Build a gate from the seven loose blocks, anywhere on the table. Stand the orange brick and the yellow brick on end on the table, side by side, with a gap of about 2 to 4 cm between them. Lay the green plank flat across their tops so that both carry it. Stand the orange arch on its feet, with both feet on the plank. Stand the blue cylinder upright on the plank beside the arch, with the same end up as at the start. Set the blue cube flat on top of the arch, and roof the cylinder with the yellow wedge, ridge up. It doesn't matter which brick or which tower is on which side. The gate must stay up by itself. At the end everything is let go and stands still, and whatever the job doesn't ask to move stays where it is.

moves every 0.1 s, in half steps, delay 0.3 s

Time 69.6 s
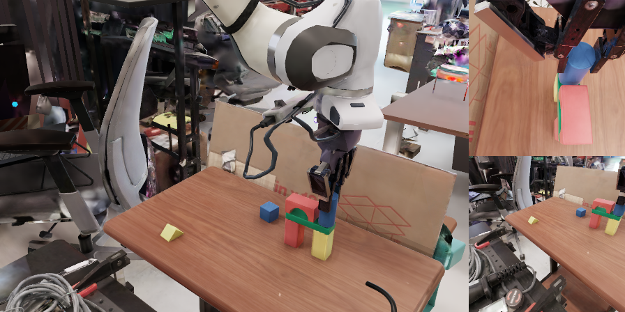C527 R541607411498600499559502581031e455481356

R500482500500500500521
R500462500500500500513
R490440511500502500500
R479420519500504500500
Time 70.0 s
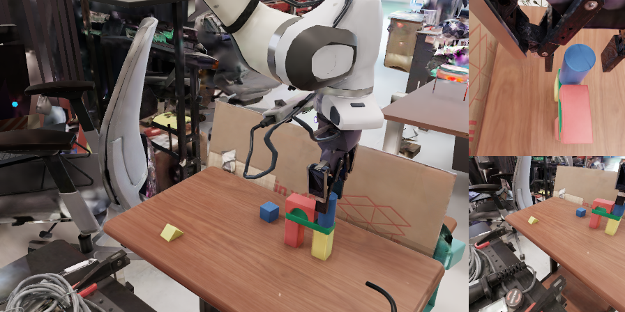C527 R541607411498600500559502581064e455481355

R461436535498508498500
R446462551496512497500
R442488552495514495500
R439510556493514495500
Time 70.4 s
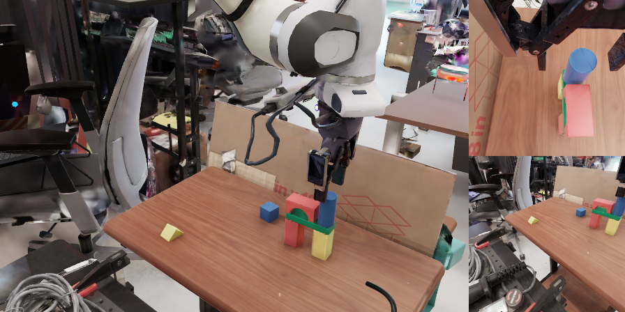C527 R540600415497600502559501580068e453480355

R441520556493516495500
R448526555495516493500
R451530560495516493500
R456534566497516492500
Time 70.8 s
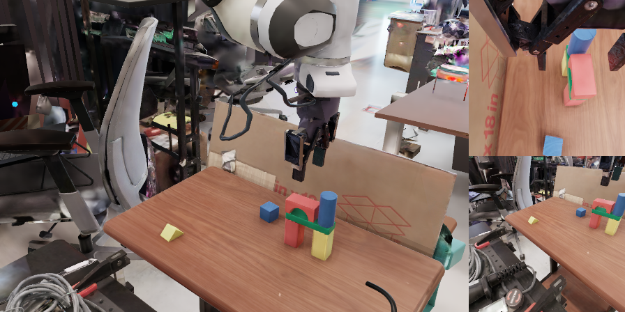C527 R530599425496600502563501577068e450479357

R462534565497516492500
R471550560499516492500
R478562551499516490500
R488564541499516490500
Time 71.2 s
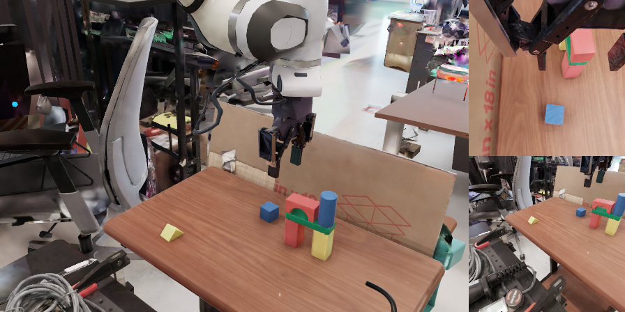C527 R521603434496600500568503574068e447481361

R498564528501512492500
R505556519501510492500
R510546512503508492500
R511538510503508494500
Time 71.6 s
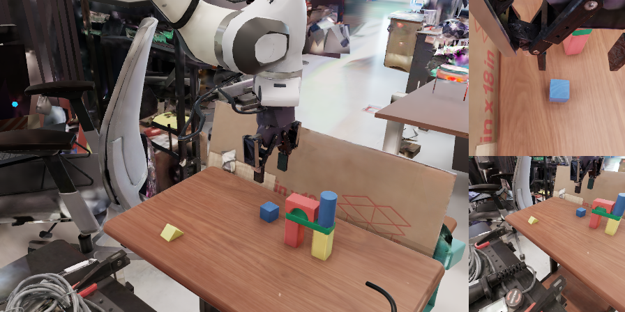C527 R516612439497600499571503570068e446486366

R509530509503506494500
R508526511503506494500
R508522511503504494500
R509522509503504494500
